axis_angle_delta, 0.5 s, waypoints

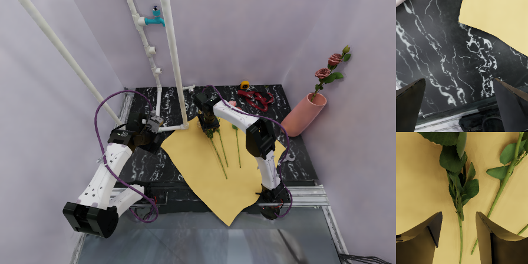R 342 -24 78, 21 5 -98, 31 -95 2, 43. L 218 278 160, 48 -7 -87, -43 -89 -16, 86. Camera -122 25 852, 51 2 -86, 0 -100 -2

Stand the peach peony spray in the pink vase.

right position: -0.3 0.1 -0.1; rotation: -0.01 0.86 0.51 2.8; gripper: 4.3
left position: 0.0 0.0 0.0
